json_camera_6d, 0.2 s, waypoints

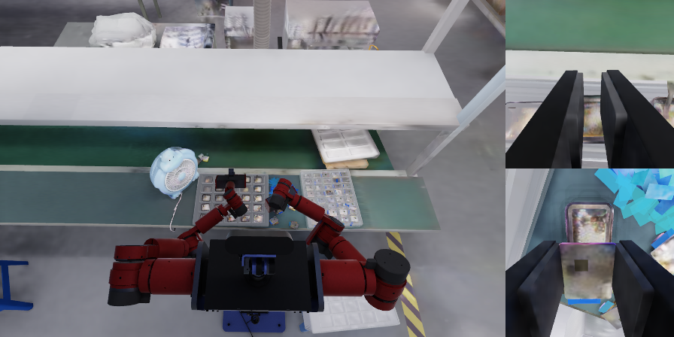R 132 198 1333, 0 49 87, 89 -40 22, 28. L -111 36 1417, -2 -28 96, 100 -3 2, 10. Camera 1324, 0 -48 -88
{"right": {"position": [0.132, 0.198, 1.333], "rotation": [-0.455, -0.779, 0.431, 0.890, -0.396, 0.225], "gripper": 0.028}, "left": {"position": [-0.111, 0.036, 1.417], "rotation": [-0.019, -0.960, -0.278, 1.000, -0.025, 0.018], "gripper": 0.010}}

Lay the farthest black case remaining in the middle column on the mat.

{"right": {"position": [0.127, 0.197, 1.357], "rotation": [-0.453, -0.779, 0.434, 0.891, -0.396, 0.221], "gripper": 0.021}, "left": {"position": [-0.112, 0.048, 1.435], "rotation": [-0.015, -0.962, -0.273, 0.999, -0.023, 0.024], "gripper": 0.008}}
